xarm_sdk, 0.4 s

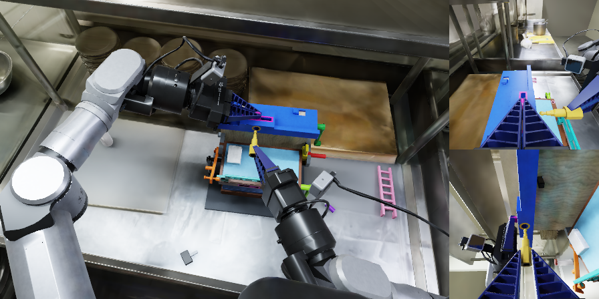R 434 49 282, 87 50 0, 1 0 -100, 18. L 512 61 311, 6 -97 -22, -100 -6 -2, 4. Camera 95 54 851, 50 10 -86, 19 -98 0
right.set_servo_cartesian([434.4, 49.1, 282.4, -89.8, -0.3, -60.2])
right.set_gripper_position(145)
left.set_servo_cartesian([511.6, 61.5, 311.2, -175.6, -77.5, -90.8])
left.set_gripper_position(36)

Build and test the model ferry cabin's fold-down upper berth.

right.set_servo_cartesian([434.2, 49.3, 282.4, -89.8, -0.3, -60.2])
right.set_gripper_position(0)
left.set_servo_cartesian([510.8, 59.7, 309.1, -176.1, -77.7, -90.3])
left.set_gripper_position(0)
